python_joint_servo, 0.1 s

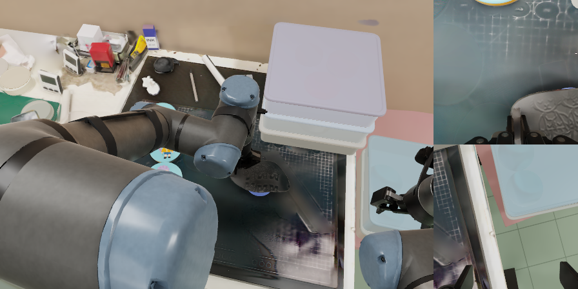R joints -72 -64 -139 -58 85 27, 350 -298 165, 18 -3 -98, -17 -99 0, 88. L joints -95 -100 -126 -45 90 -13, 433 77 55, 0 0 -100, 12 -99 0, 10. Camera -6 10 875, 52 13 -85, 25 -97 0
right.servo_j([-1.257, -1.123, -2.427, -1.005, 1.490, 0.474])
right.gripper.move(0.088)
left.servo_j([-1.658, -1.740, -2.195, -0.777, 1.572, -0.219])
left.gripper.move(0.010)

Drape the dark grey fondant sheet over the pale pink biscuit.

left.servo_j([-1.657, -1.745, -2.199, -0.771, 1.572, -0.217])
